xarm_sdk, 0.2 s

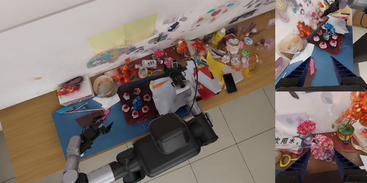R 482 -355 44, 85 -15 -50, -17 -98 -1, 74. L 286 248 152, 29 -79 -54, -94 -34 0, 72. Camera 165 83 1488, 15 -8 -99, -44 -90 0
right.set_servo_cartesian([482.3, -354.8, 44.4, -179.2, -59.9, -10.7])
right.set_gripper_position(610)
left.set_servo_cartesian([286.0, 247.8, 152.3, -179.6, -57.2, -70.4])
left.set_gripper_position(588)

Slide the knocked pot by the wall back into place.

right.set_servo_cartesian([482.0, -355.2, 43.9, -179.1, -59.8, -10.9])
right.set_gripper_position(614)
left.set_servo_cartesian([286.1, 248.0, 152.2, -179.7, -57.3, -70.3])
left.set_gripper_position(592)
